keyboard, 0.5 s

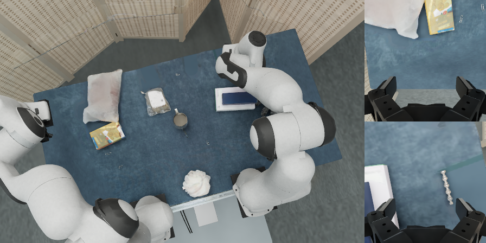R 237 1251 469, -12 99 3, 9 -2 100, 85. L -522 1048 161, 1 100 1, 26 0 -96, 85. Camera 1352, 0 99 16, 100 0 0

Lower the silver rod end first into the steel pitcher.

R> d24 f11 w26 q7 j2
